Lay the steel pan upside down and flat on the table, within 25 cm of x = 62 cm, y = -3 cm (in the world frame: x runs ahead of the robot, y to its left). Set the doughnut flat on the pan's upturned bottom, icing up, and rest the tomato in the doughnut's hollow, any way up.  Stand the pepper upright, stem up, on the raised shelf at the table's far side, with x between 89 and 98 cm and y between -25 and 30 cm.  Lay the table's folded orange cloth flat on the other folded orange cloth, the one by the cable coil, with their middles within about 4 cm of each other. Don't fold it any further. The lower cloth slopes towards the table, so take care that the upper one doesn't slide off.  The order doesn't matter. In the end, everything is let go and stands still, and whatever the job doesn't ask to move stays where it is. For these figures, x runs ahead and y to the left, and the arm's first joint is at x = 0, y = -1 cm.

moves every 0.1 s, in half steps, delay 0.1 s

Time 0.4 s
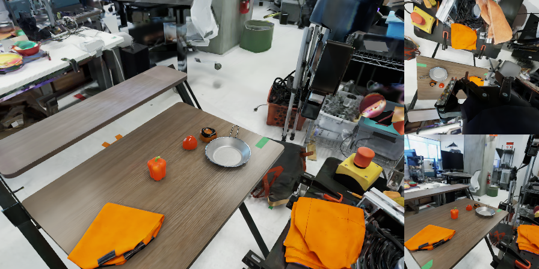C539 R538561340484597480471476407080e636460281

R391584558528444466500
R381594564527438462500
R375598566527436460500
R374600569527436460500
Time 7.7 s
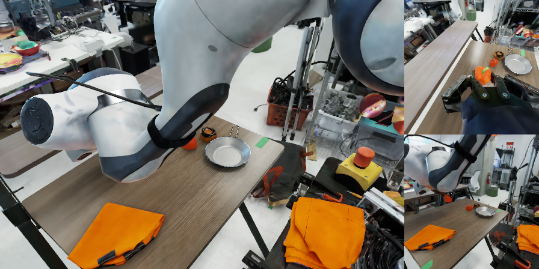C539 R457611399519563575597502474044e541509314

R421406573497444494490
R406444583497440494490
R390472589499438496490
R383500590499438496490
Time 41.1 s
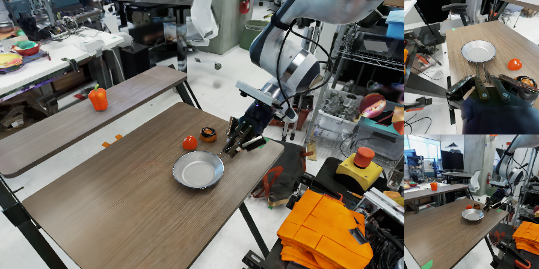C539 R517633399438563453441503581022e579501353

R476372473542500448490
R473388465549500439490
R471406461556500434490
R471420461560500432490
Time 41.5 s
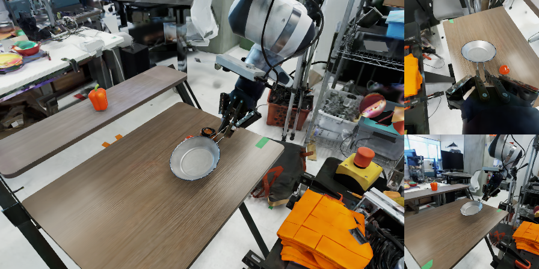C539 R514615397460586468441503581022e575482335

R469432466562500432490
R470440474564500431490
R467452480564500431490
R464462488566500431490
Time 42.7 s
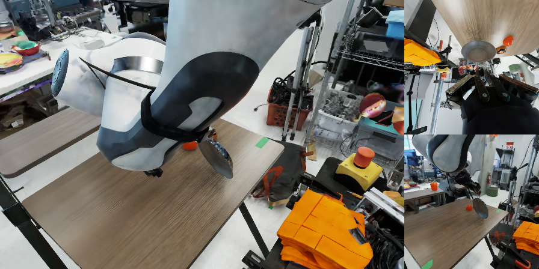C539 R503600381563559550439499579022e544496289

R430544505551492443490
R434564501537494459490
R437580494519494477490
R440588488507496491490
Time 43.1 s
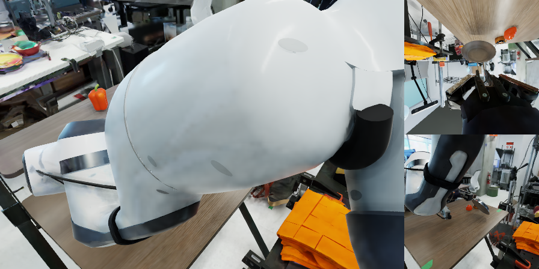C539 R497606380573527562436496577022e534523285

R436592476495498505490
R435594464484500514490
R434602454477502521490
R435612448473502526490
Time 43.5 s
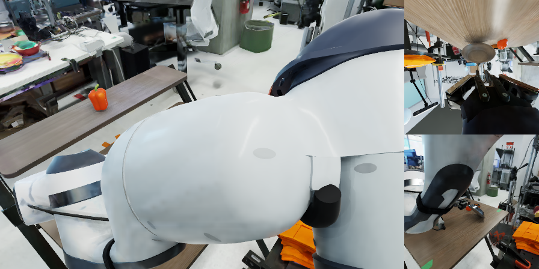C539 R489615378571527565434495575022e532535287

R439624449471502528490
R444634455469500528490
R451634462469498526490
R460630469471498526490
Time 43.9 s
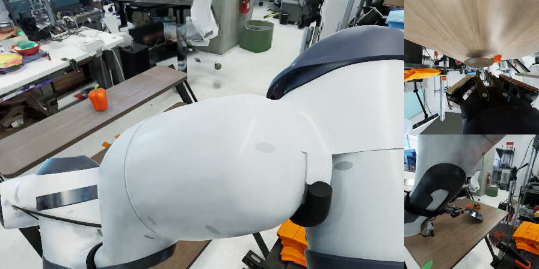C539 R482627371567542561435495576023e532538290

R469612476477498521490
R475594479480498517490
R484572482483500510490
R488558483487500508490
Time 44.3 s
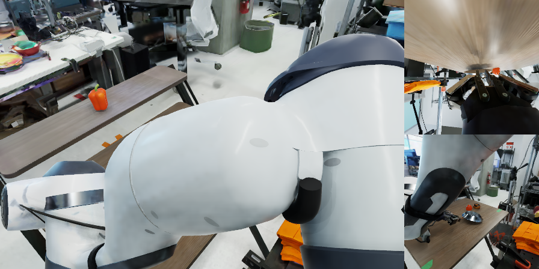C539 R478637369563552558435495576022e532540292

R490550483489500506490
R490546483491500505490
R490546485490500503490
R492544485490500503490
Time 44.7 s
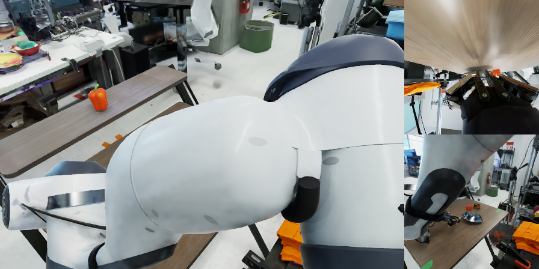C539 R478638369562554557435495576022e532540292

R493538489492500503490
R493528493494500501490
R496516497
R496504501e501502508
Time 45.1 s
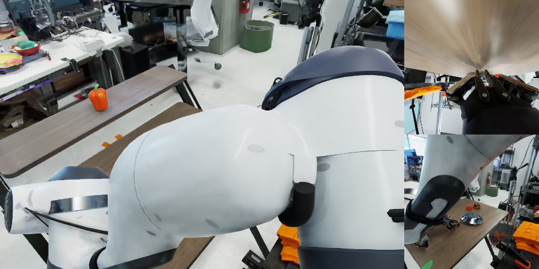C539 R477644367561557555435496576022e532543293

R498496500
R502494500
R504494499
R504494499
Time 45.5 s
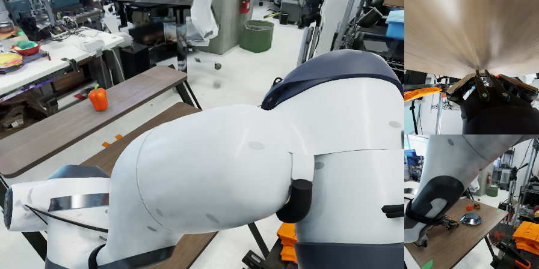C539 R477644367561558554436496577022e532544295

R504494499
R504494499
R504494501
R504494501
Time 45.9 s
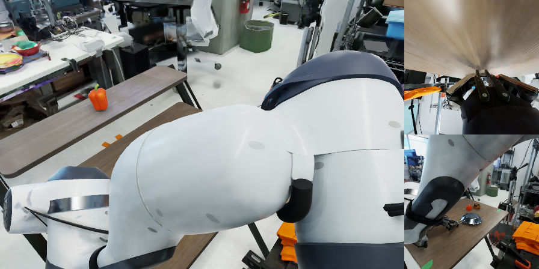C539 R476644367561558554435497576022e532544295

R504494501
R504494503
R502494504
R502494504
R502494502
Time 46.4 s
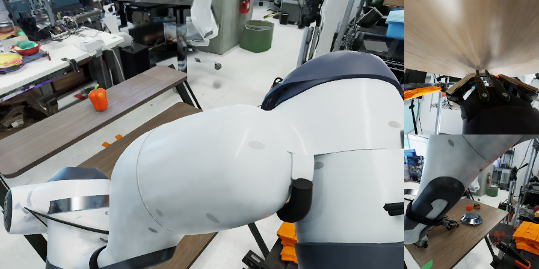C539 R477644367561557554435497576022e532544295

R500496502
R500496500
R500496500
R500496500500500502540
R500494500500500502540
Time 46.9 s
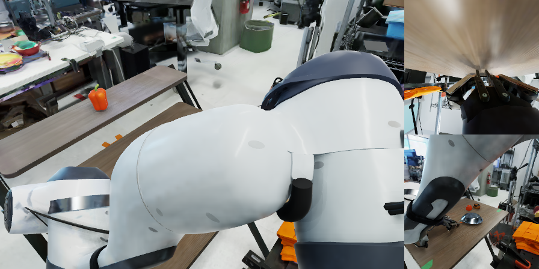C539 R477644367562557555435497576022e532544295

R500494500500500502540
R502496498500500502540
R499482494500500502533
R495468491498500502523
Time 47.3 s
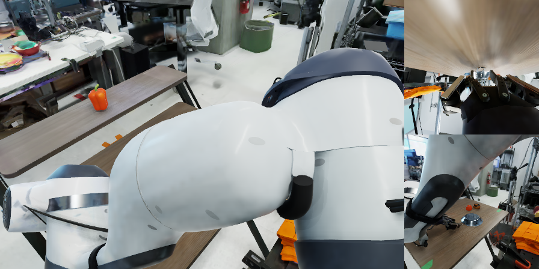C539 R477643368561557554435497576057e532543295

R489434491497504508513
R485406494494506513500
R508414529487514526500
R531434565481522537500
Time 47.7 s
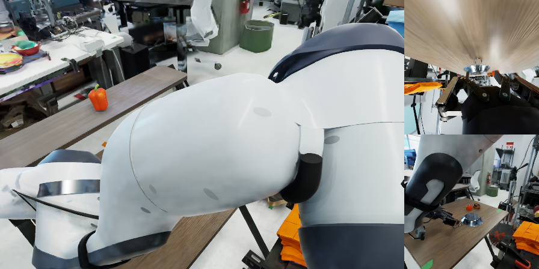C539 R475634368560559553437495577075e532536294

R557470596474528546500
R573496612470532550500
R576508617468532552500
R573510614469532554500
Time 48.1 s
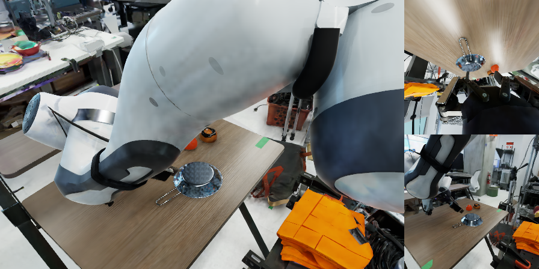C539 R481627384553575540449490585075e535519301

R564508607471530554500
R556506604471530556500
R550502603473530556500
R544500607473528558500
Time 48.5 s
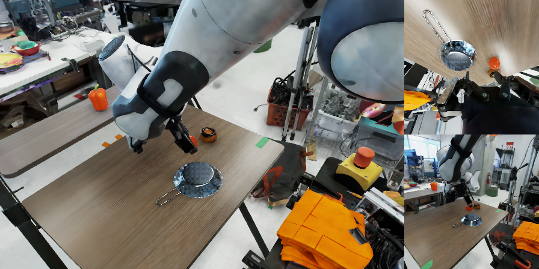C539 R493628404537590522466491594075e542509316

R540500606475526554500
R536498604478526551500
R526498589482522545500
R514498579485518538500
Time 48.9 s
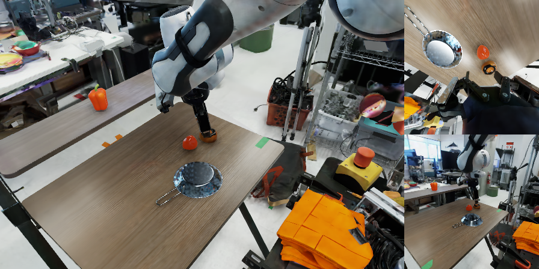C539 R503629420517598507482497598075e551504330

R499498559490512532500
R488500548493510525500
R482500533498506518500
R479502523500502512500
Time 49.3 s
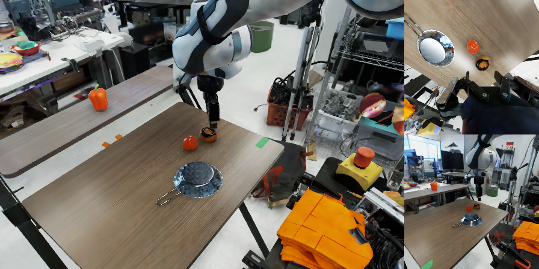C539 R507628427505600499489501599075e557504338

R478502519501500510500
R478502519501500510500
R482502520501502508500
R485502522501502508500
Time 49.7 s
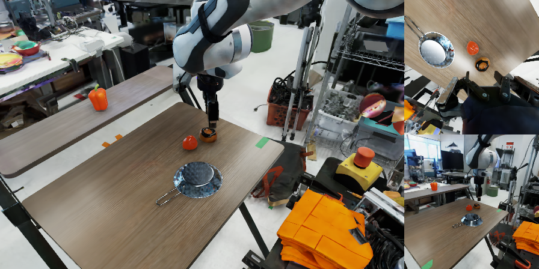C539 R506628427503600499490501599075e558504339

R488502520501500506500
R492506517
R495510511
R497510506
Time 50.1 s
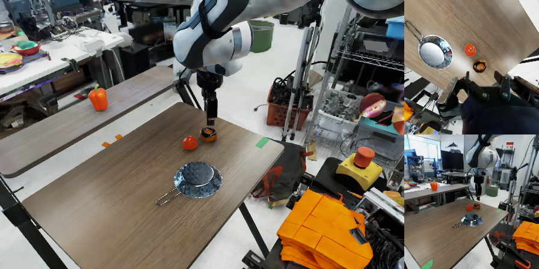C539 R505627429500600499490501599075e558504340

R496508502
R498504500
R498498498
R500496498
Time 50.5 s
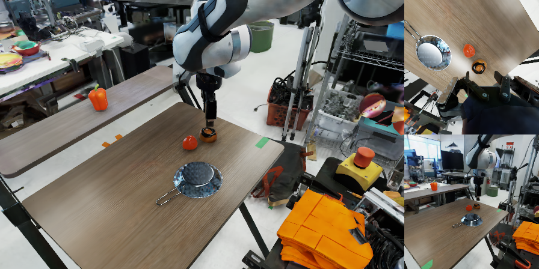C539 R504629430500600499490501599075e558506340

R502496498
R502496498
R504498498
R504498498
R504498498
R504498498
R504498498
R504518498500502500510
R504540498500502500510
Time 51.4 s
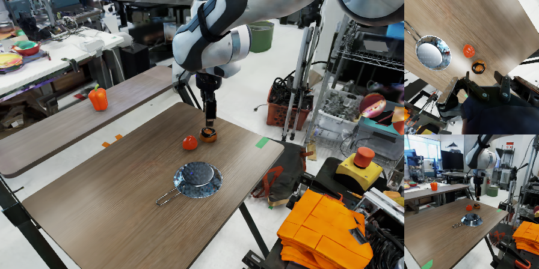C539 R504629430500600499490501599076e558507340

R504572498500502500507
R504598499
R502594502
R499580506
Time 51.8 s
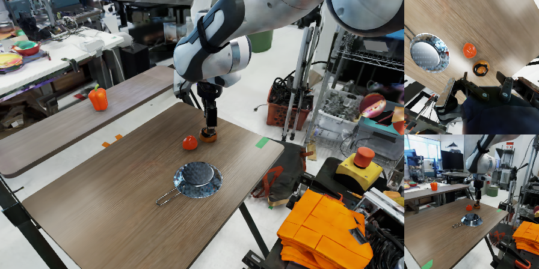C539 R505637429501600499490501600085e557510341

R493550511
R489524511
R487508512
R489504509
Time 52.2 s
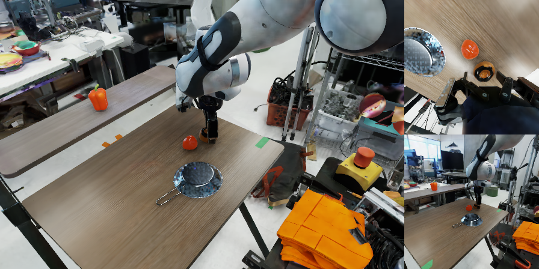C539 R506645429501600499491501600085e556515343

R491504507
R493506505
R495506505
R497506504
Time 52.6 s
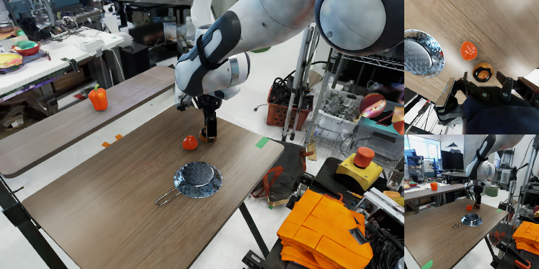C539 R505644429500600499491501600085e556515343

R498504502
hold
hold
hold
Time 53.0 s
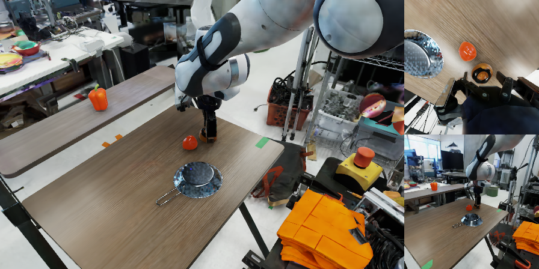C539 R505645430500600499491501600085e556516344

hold
R500498498500500500460
R502498498500500500460
R502498498500500500460
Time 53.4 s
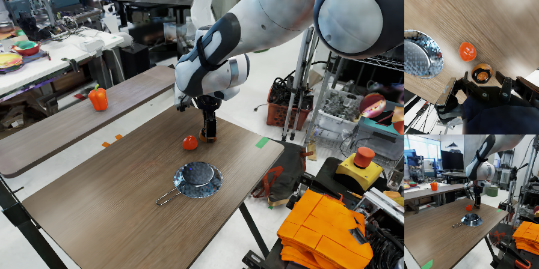C539 R505645430500600499490501600076e556516344

R502498498500500500460
R502496498500500500460
R502496498500500500460
R501480496500500500460
